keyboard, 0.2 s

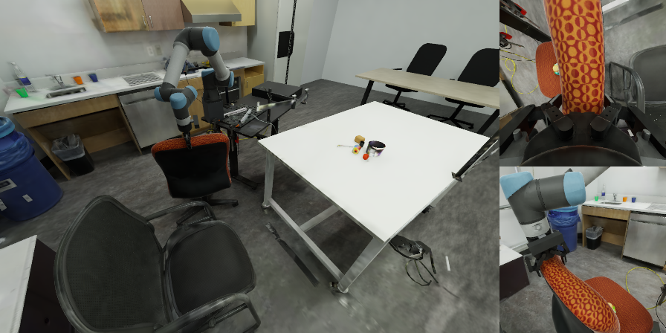R -368 615 980, -5 98 18, 28 19 -94, 85. Camera 1545, 0 63 77, 100 0 0

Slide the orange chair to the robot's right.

> d24 w19 q8
